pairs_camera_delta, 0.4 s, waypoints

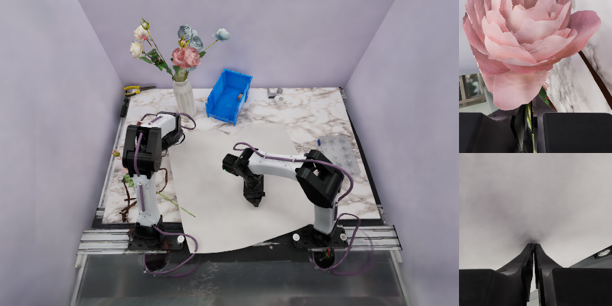R 105 194 958, 23 55 80, 97 -5 -25, 0. L -357 59 969, -84 48 24, 27 -1 96, 3. Camera 970, 1 -49 -87

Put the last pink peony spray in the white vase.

R: position x=+26 y=+31 z=+0 rotation rx=+1.8 ry=+3.7 rz=-1.5 | L: position x=-2 y=-14 z=+10 rotation rx=+8.6 ry=-0.9 rz=+0.5 grip=-3
